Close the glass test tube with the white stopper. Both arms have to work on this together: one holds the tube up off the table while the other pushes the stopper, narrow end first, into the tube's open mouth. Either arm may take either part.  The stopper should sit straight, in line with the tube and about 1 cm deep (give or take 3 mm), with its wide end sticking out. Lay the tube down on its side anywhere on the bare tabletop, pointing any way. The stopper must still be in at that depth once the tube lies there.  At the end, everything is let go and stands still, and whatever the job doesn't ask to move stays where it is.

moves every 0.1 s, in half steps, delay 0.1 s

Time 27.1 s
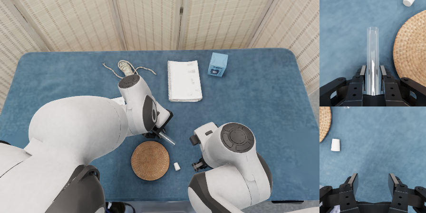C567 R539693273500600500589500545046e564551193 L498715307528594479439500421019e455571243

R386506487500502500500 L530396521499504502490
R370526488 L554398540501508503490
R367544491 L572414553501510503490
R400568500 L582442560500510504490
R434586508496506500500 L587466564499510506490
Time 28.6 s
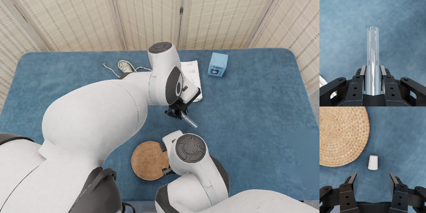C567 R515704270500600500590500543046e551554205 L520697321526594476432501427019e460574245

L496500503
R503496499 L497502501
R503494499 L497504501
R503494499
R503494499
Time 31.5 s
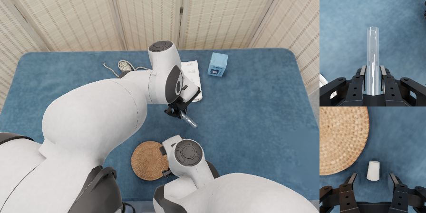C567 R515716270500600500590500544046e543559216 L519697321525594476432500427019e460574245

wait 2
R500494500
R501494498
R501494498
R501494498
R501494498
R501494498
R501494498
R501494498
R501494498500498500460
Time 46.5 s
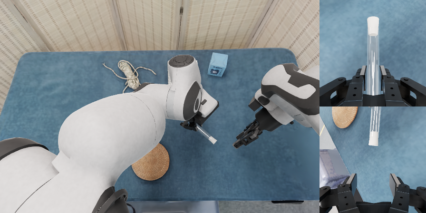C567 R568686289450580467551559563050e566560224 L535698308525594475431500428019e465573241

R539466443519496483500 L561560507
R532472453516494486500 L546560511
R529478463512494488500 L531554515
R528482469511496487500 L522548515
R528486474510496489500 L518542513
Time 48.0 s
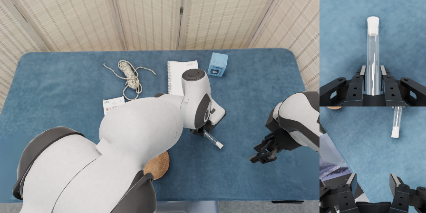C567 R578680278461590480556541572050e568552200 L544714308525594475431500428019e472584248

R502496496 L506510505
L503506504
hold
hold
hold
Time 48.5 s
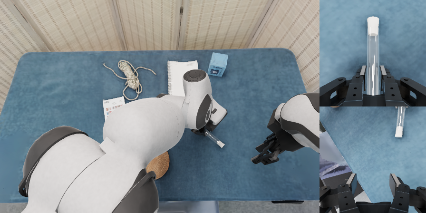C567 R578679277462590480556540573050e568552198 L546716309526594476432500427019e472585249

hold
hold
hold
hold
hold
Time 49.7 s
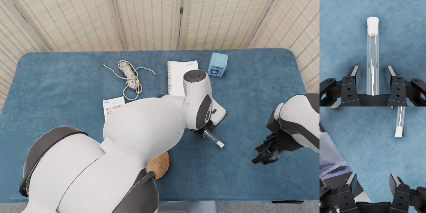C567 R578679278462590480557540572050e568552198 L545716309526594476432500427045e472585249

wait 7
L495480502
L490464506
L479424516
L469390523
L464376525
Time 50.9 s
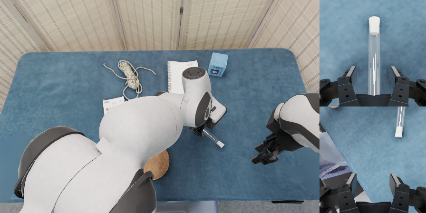C567 R578679278462590480557540572050e568552198 L544712311526594477432501427050e471583248

L464378523
L474418512
L484460501
L492492494
L494508490
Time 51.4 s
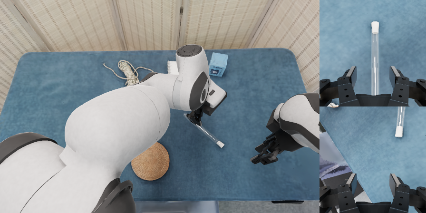C567 R578679277462590480557540572050e568552199 L540693315527594477432502427050e465576244

L495510491
L496506494
L499504497
hold
hold
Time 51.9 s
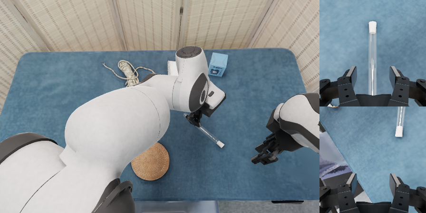C567 R578679277462590480557540572050e568552199 L539694314526594476432500427050e465575244

hold
hold
hold
hold
hold
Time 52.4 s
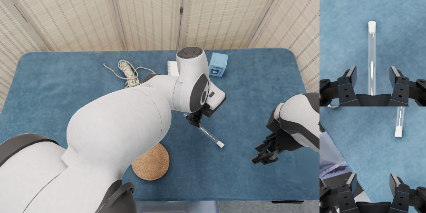C567 R578679278462590480557540572050e568552199 L539695314526594476432500427050e466575243

hold
hold
hold
hold
hold
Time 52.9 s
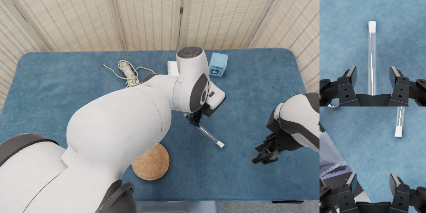C567 R578679278462590480557540572050e568552199 L539695314526594476432500427050e466575243

hold
hold
hold
hold
hold
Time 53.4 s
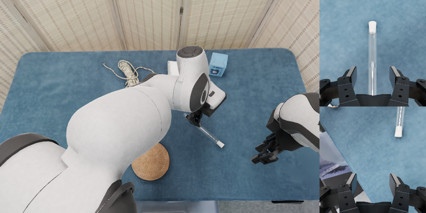C567 R578679278462590480557540572050e568552199 L539694314526594476432500427050e466575243

done
